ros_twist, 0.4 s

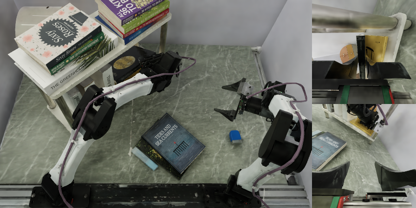R 332 -277 152, 43 89 -16, 87 -35 35, 84. L 512 26 146, 89 24 -39, -32 -29 -90, 22. Camera -180 6 957, 52 -4 -86, -1 -100 4

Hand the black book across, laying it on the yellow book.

right_twist: {linear: {x: 0.000, y: 0.000, z: 0.000}, angular: {x: 0.00, y: 0.00, z: 0.00}}
right_gripper: {position: 0.085}
left_twist: {linear: {x: 0.003, y: -0.008, z: -0.003}, angular: {x: -0.05, y: -0.06, z: 0.02}}
left_gripper: {position: 0.047}
